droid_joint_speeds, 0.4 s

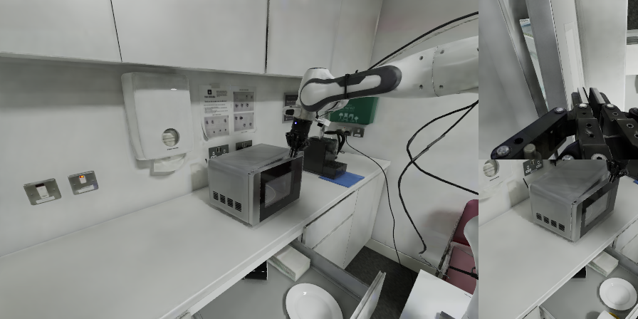R joints 41 2 -46 -100 4 113 -89, 623 -30 290, 21 1 -98, -97 11 -21, 8. Camera 136 648 534, 75 -59 -31, -62 -78 -1

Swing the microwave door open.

[-0.28, 0.31, -0.04, 0.30, 0.33, 0.00, -0.27, 1.00]
